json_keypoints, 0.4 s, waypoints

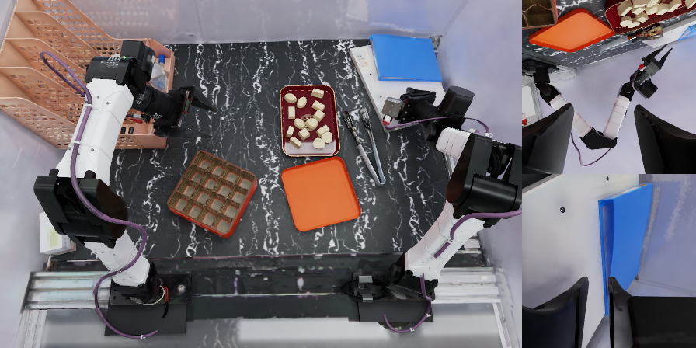R 530 -408 62, 82 37 -45, 51 -8 86, 19. L 360 144 219, 3 -61 -79, 95 -23 22, 61. Camera -10 23 894, 34 0 -94, -1 -100 -1
{"right": {"points": [432.6, -452.5, 115.5, 520.5, -406.6, 45.2, 540.3, -409.6, 78.9]}, "left": {"points": [355.5, 217.6, 314.0, 397.9, 135.2, 227.8, 321.4, 153.6, 210.3]}}

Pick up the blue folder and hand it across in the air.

{"right": {"points": [461.9, -453.4, 92.5, 553.0, -405.2, 28.1, 569.9, -406.0, 62.9]}, "left": {"points": [357.5, 223.2, 322.3, 397.1, 135.4, 240.2, 319.3, 150.2, 226.3]}}
